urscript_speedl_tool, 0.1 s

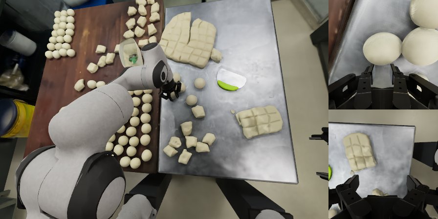R 346 444 -45, -1 100 2, -1 2 -100, 85. L -71 725 234, 18 92 -33, 87 1 50, 28. Camera 763, -17 96 22, 98 17 0

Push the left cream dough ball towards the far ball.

speedl(in_tool([0.000, 0.000, 0.000, 0.00, 0.00, 0.00]), a=5) # right
rq_move(0) # right
speedl(in_tool([0.052, 0.001, -0.023, 0.00, 0.00, 0.00]), a=5) # left
rq_move(171) # left
